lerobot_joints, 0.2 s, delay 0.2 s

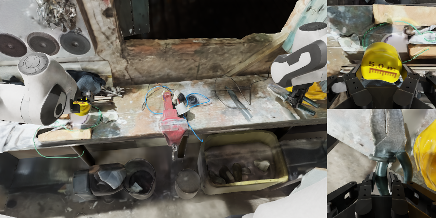R joints -4 15 -19 -130 -23 139 -89, 453 -561 109, -18 -30 -94, 64 -76 11, 26. L joints -13 -1 14 -156 12 173 122, 475 305 127, 31 3 -95, -6 100 2, 69. Camera -6 0 799, 54 -3 -84, -5 -100 0
{"right_j1.pos": -4.4, "right_j2.pos": 14.8, "right_j3.pos": -19.2, "right_j4.pos": -130.4, "right_j5.pos": -23.5, "right_j6.pos": 138.7, "right_j7.pos": -88.9, "right_grip.pos": 30, "left_j1.pos": -12.9, "left_j2.pos": -1.0, "left_j3.pos": 14.3, "left_j4.pos": -156.0, "left_j5.pos": 11.8, "left_j6.pos": 173.1, "left_j7.pos": 122.0, "left_grip.pos": 81}

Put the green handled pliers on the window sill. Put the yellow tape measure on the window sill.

{"right_j1.pos": -3.9, "right_j2.pos": 11.0, "right_j3.pos": -19.4, "right_j4.pos": -132.3, "right_j5.pos": -25.4, "right_j6.pos": 136.7, "right_j7.pos": -89.8, "right_grip.pos": 0, "left_j1.pos": -13.2, "left_j2.pos": -4.5, "left_j3.pos": 14.4, "left_j4.pos": -157.8, "left_j5.pos": 13.6, "left_j6.pos": 171.3, "left_j7.pos": 119.3, "left_grip.pos": 34}
